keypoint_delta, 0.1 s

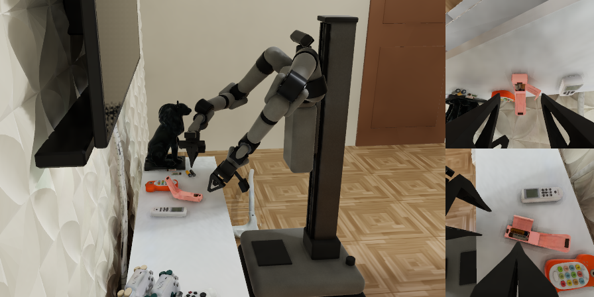R -122 691 1706, -2 75 -66, -100 1 4, 0. L -38 754 1642, -57 80 18, -31 -1 -95, 57. Camera 823, 0 34 94, 100 0 0

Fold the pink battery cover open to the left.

R500500500 L501501500499501497502501505
